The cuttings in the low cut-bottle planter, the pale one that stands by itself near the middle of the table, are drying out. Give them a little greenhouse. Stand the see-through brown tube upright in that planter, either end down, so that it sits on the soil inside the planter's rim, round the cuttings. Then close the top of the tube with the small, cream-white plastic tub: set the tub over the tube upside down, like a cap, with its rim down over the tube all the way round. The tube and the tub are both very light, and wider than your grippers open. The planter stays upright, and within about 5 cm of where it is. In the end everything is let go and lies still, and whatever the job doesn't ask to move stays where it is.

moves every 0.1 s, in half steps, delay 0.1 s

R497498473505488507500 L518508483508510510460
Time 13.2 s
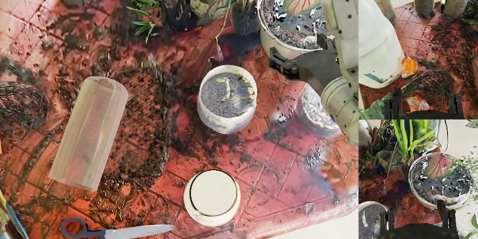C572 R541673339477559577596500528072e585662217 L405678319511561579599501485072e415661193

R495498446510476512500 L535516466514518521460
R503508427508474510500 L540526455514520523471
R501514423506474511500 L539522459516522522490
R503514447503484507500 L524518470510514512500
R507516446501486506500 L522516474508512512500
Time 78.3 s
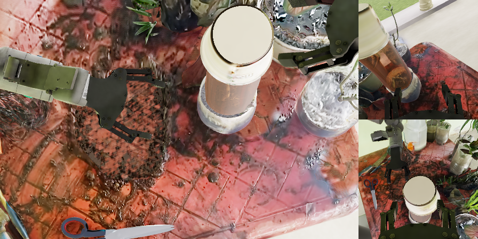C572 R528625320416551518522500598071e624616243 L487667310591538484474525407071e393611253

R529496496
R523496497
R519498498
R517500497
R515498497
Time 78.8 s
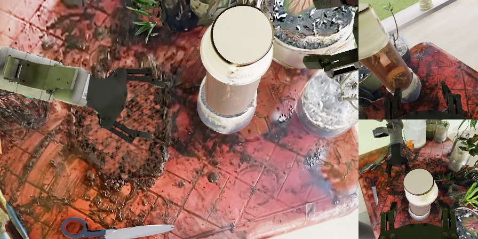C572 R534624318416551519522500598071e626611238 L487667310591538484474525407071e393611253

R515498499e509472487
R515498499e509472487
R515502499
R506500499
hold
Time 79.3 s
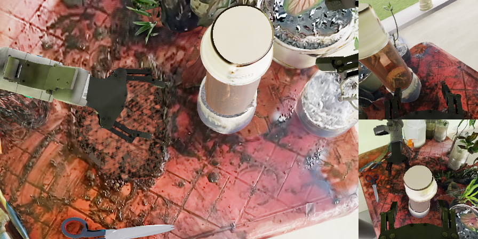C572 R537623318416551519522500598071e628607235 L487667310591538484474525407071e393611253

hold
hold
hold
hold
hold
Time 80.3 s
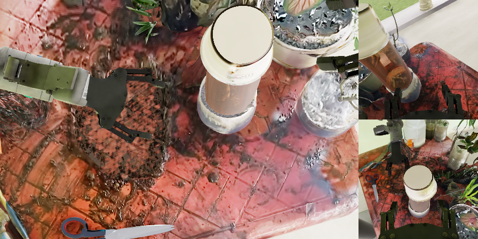C572 R537623318416551519522500598071e628606235 L487667310591538484474525407071e393611253

hold
hold
hold
hold
hold
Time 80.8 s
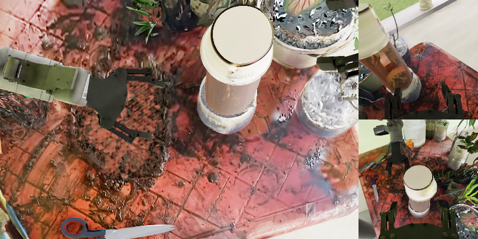C572 R537623318416551519522500598071e628606235 L487667310591538484474525407071e393611253

done
